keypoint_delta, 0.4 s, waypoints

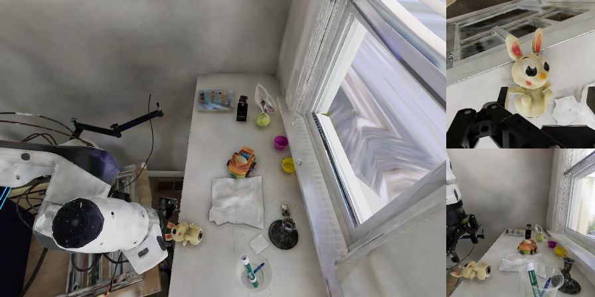R -143 627 224, 19 93 31, 22 -35 91, 86. Camera 720, 0 77 63, 100 0 0

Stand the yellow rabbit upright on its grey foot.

R510569511497500500498501500
